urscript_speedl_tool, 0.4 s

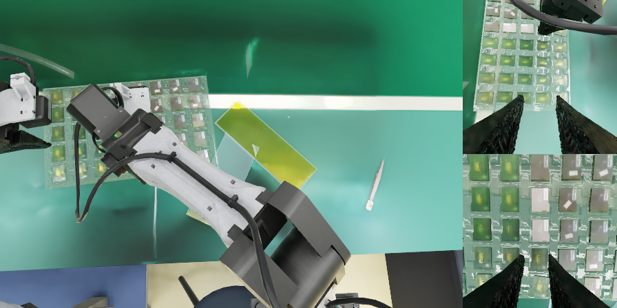R -95 684 208, -7 93 35, 99 2 15, 32. L -249 625 197, 58 82 1, 14 -9 -99, 43. Camera 712, 12 96 26, 99 -12 0

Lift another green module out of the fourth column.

speedl(in_tool([-0.010, 0.002, 0.015, -0.01, -0.03, -0.02]), a=5) # right
rq_move(170) # right
speedl(in_tool([0.000, 0.000, 0.000, 0.00, 0.00, 0.00]), a=5) # left
rq_move(136) # left
